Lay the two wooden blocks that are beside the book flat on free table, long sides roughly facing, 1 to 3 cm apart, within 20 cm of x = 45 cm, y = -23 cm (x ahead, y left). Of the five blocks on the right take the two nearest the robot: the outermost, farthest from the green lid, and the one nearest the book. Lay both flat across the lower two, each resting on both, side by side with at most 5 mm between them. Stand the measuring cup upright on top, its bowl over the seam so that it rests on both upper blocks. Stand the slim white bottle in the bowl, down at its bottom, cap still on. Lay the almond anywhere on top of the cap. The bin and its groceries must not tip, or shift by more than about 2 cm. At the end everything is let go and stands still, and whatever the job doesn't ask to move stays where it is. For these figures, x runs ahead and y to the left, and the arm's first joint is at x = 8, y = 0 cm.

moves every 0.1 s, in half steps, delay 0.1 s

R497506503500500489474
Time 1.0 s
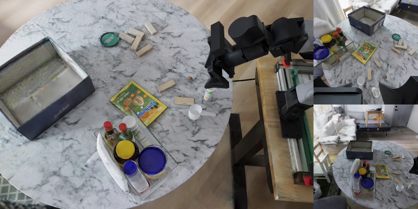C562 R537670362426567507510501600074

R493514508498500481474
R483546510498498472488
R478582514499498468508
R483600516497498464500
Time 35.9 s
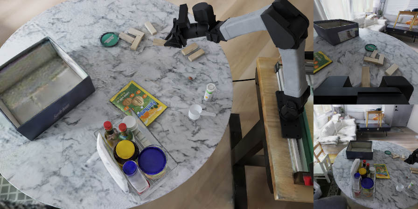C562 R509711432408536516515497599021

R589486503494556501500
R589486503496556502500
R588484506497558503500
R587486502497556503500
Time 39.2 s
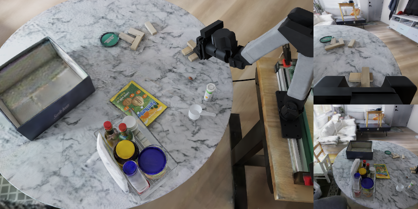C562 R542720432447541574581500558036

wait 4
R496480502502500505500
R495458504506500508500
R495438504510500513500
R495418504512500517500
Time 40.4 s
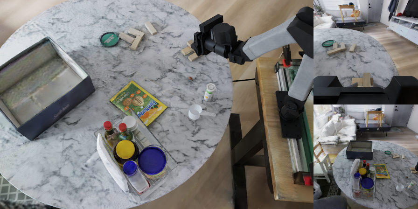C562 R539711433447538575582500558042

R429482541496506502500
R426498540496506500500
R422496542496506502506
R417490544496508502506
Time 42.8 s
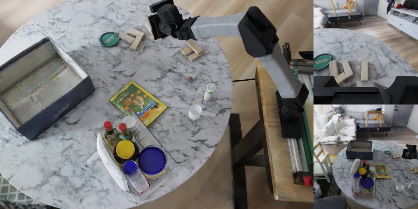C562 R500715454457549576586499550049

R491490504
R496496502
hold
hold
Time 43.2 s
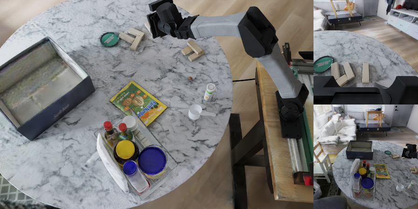C562 R498713455456548576587500550049

hold
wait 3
R500504504
R497510508
R496522515
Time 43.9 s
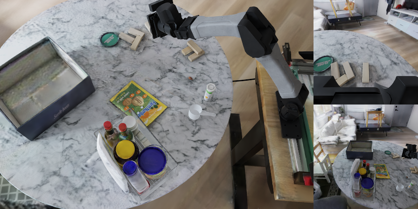C562 R498714455456548576587500550049

R497528521
R496522520
R495516518
R494510520
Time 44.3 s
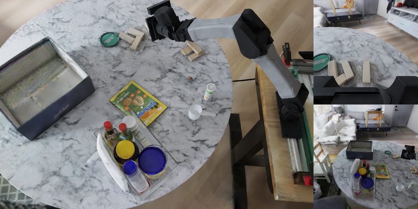C562 R497720456457549575587499550049

R495506522
R497508523
R499510522
R502510523
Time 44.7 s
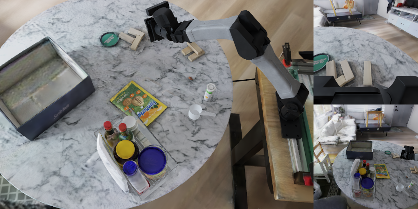C562 R495722457457549576587500550049

R501510522
R500504520
R501500517
R502496514
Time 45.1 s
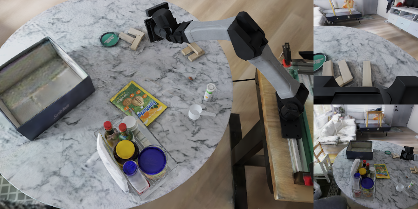C562 R495724458457549576587500549049

R504494514
R504494514
R504494514
R503496512
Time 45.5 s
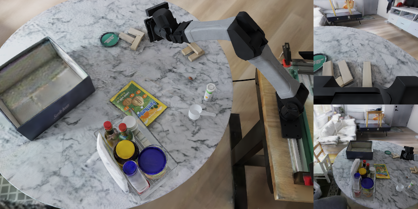C562 R495724459457549576587500550049

R501496506
hold
hold
hold
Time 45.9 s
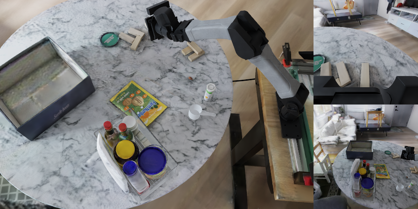C562 R496723460456548576587500550049

hold
R499500498500502500495
R499500498500502500495
R499500498500502500491
R501502497499502498491
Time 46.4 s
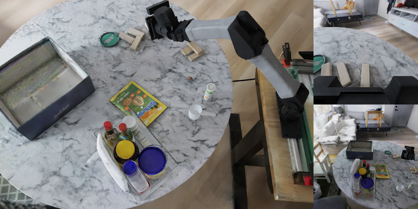C562 R495723460456548576587501550041

R501504497499502498491
R502504499499502498491
R502504499499502498491
R504504498499502498491
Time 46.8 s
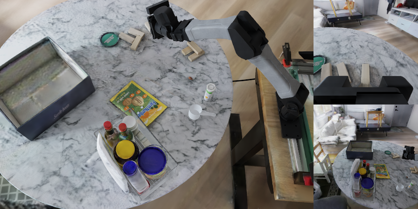C562 R495723461456548576587500550022

R504504498500502500495
R503504501500500500491
R502504499500500500495
R502504499500500500495
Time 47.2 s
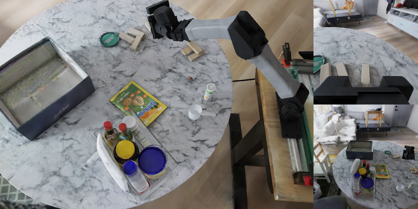C562 R496723461457548576587500549021

R499484498502500504495
R498464501502500505505
R498444501505500506500
R500424500507500510500
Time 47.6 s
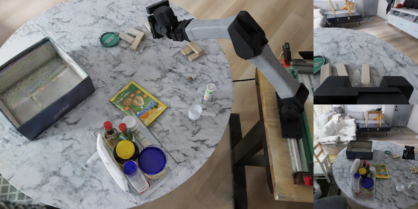C562 R495723461456548576587500549021

R520412480506498508500
R537402461506494508500
R535396462507494510500
R537402455508492512500
R542420443507490510500
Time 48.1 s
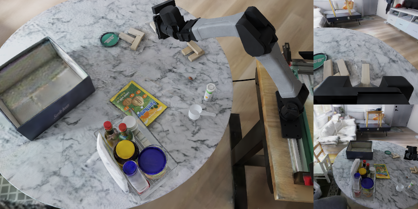C562 R502718456456547576587500549021

R548442432505488506500
R549452429504488505500
R551454429502486505500
R551450433504488505500
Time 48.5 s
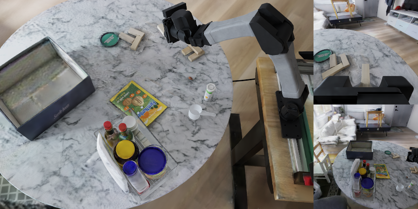C562 R512715447454547576586501551021

R552448435505488506500
R551450433506488508500
R551456433505488506500
R552462435504488505500
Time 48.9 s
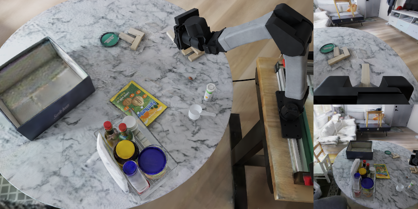C562 R522713437452546575584501554021

R553464434504488505500
R552466435503488507500
R552474435503486507500
R549484438503486507500
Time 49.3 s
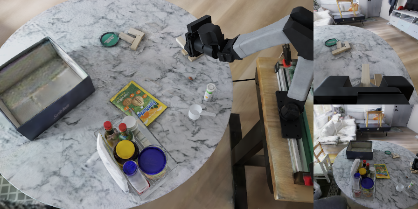C562 R532713427450546573583501556021

R546492442504488505500
R531490453503488503500
R518496476503492501500
R509498496501496502500
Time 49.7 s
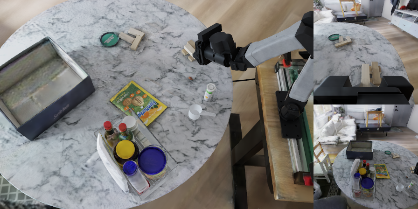C562 R540715420448546572581501558021

R508502503500498500500
R508510503
R511516504498498496500
R513518505
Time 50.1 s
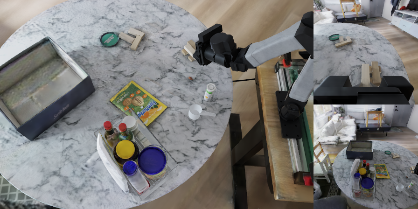C562 R540716420448546572581501558021

R513518505498498496500
R511516506498498496500
R513518505
R512512503498498496500
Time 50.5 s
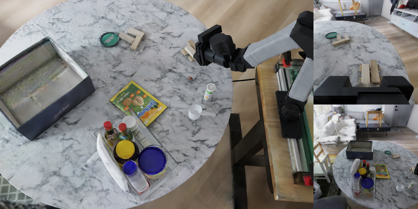C562 R541719421449547572582501557021

R509506500
R508502499
R508502499
R508502499
R508502499
R508502499
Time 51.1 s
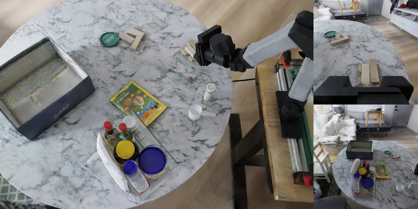C562 R541719422450548572582500557021

R507502497
R507502497
R507502497
R505502498
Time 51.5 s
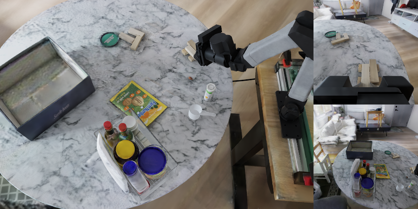C562 R541719422449548571581500558021

R504502498
hold
hold
R502502499500500500515
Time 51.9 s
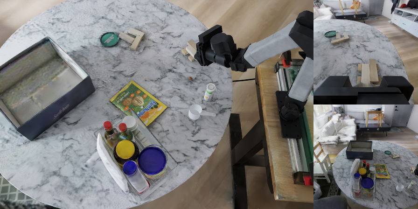C562 R542719422449548571581500558021

R502502499500500500515
R497500499500500500510
R487488506
R487486506
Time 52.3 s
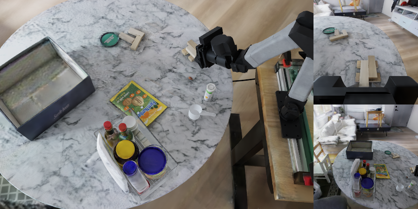C562 R544721421450550571581499558036

R487486506
R487486506
R484466507506500508500
R483446510508500514500
R485426507510500517500
R489408505512500521500
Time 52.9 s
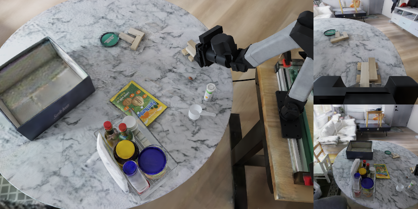C562 R543719421449548571581500558036

R481414478506496513500
R473432451499492503500
R464442435496490500500
R459450429496492502500
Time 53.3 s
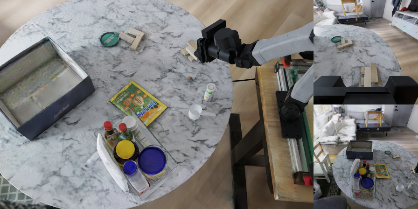C562 R541709417446546570579501561036

R462456427496496502500
R465466424496498502500
R476470447
R480470447498502505534
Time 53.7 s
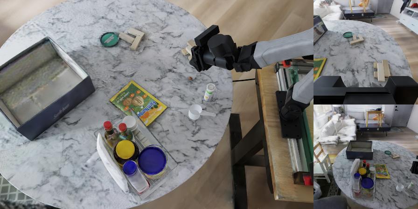C562 R535705404443551564574500567036

R484470437496502502534
R480468423495498502521
R481466443496500506500
R490466443496502506500
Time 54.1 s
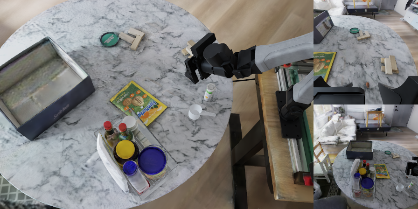C562 R532705393443556560571498570071

R496468434495502502500
R496468418495498502500
R492468440496500506500
R500468443495502509500
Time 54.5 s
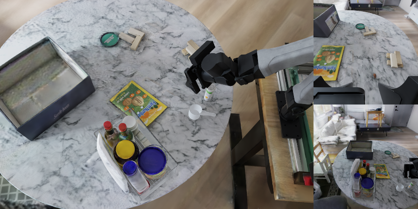C562 R533703381443560556568497573071

R510470436495502504500
R515470421493498503500
R504468441494500507500
R509472443494502507500
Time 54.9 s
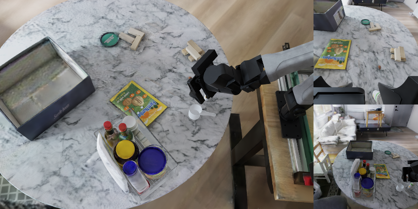C562 R535702370443564552565496576071

R519476436494500505500
R524480428493498503500
R516478442492500506500
R508490459493502508500
